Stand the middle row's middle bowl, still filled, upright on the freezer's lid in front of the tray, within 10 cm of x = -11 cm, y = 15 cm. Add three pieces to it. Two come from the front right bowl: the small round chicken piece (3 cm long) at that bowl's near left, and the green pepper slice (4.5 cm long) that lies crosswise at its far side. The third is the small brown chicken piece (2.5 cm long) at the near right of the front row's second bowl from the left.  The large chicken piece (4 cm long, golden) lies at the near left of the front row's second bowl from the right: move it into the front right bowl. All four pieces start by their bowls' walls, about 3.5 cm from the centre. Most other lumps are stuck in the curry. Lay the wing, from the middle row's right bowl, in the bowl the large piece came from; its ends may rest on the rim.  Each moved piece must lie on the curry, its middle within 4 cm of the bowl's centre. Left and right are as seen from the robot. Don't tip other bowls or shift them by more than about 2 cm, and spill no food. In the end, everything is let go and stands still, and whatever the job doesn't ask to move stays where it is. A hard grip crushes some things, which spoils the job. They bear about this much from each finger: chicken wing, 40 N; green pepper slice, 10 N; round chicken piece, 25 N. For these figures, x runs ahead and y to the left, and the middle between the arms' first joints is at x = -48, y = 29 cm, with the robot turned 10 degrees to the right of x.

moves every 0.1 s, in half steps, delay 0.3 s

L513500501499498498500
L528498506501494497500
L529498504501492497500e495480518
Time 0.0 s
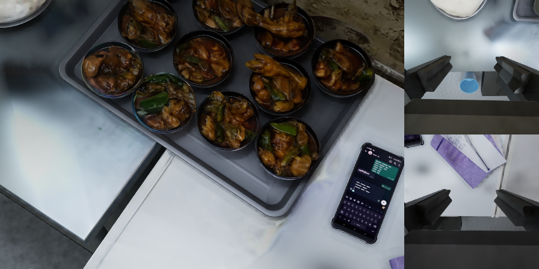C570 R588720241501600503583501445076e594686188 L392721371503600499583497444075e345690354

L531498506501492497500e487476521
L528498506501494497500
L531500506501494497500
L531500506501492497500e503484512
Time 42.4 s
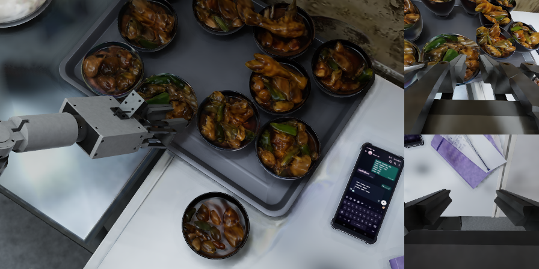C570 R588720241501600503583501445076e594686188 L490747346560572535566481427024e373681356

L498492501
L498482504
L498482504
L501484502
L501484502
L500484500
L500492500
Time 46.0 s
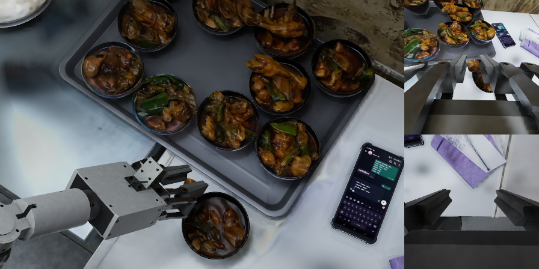C570 R588720241501600503583501445076e594686188 L498733314559573534565482427024e396684338

L504500481
L503504483
L505510482
L505510482
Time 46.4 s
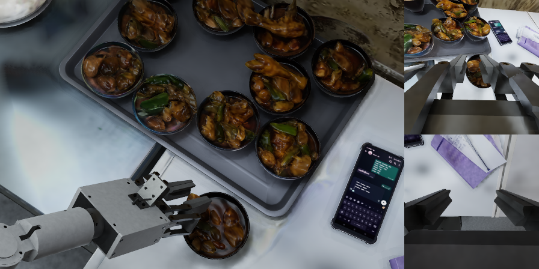C570 R588720241501600503583501445076e594686188 L499733309559573534565482427024e399684334

L504508485
L502508484
L501508487
L502508489
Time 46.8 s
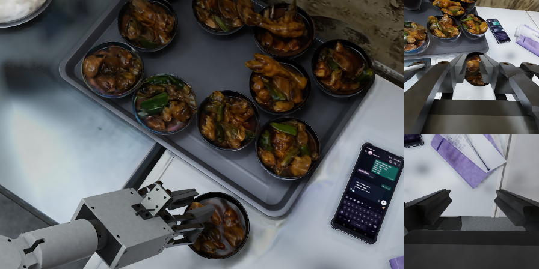C570 R588720241501600503583501445076e594686188 L500734306559573535565482427024e400685331

L502506489
L503506491
L502504492
L499504496
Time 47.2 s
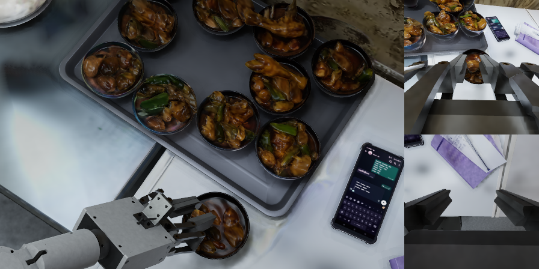C570 R588720241501600503583501445076e594686188 L500736303559573535566482427024e401686329

L500508500
L500508500e499494510
L500506500e501492509
L501506502
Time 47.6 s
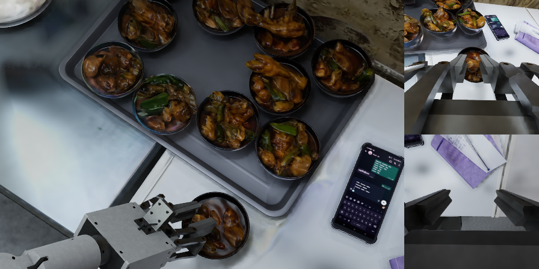C570 R588720241501600503583501445076e594686188 L501737302559573535565482427024e401686329

L500506500
L500504500
L500504500
L500504500
